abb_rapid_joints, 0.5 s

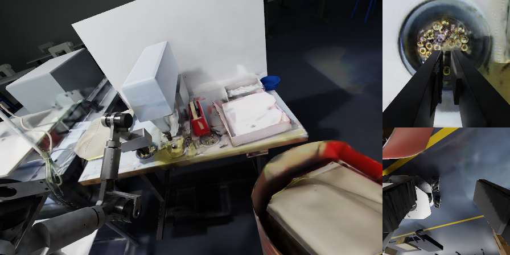R joints 147 -62 -57 -105 21 149 -1, 501 -442 17, -21 2 -98, 0 -100 -2, 72. L joints 20 67 -118 -88 4 109 -21, 697 642 17, 29 18 -94, 52 -85 0, 9. Base. Head 30 44. Camera 329 20 590, 61 50 -62, 42 -86 -28
T_ROB_R: MoveAbsJ [146.7,-61.8,-56.9,-105.2,20.9,148.7,-0.5], vmax, fine, tool0;
T_ROB_R: g_MoveTo 71.8;
T_ROB_L: MoveAbsJ [20.2,67.2,-117.9,-87.7,3.7,109.0,-20.7], vmax, fine, tool0;
T_ROB_L: g_MoveTo 9.5;
Set_base [0.0,0.0,0.0];
Set_head [30.0,44.1];

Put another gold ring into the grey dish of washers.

T_ROB_L: MoveAbsJ [21.3,68.0,-115.6,-90.6,5.3,108.7,-19.9], vmax, fine, tool0;
T_ROB_L: g_MoveTo 4.2;
Set_head [29.9,43.9];
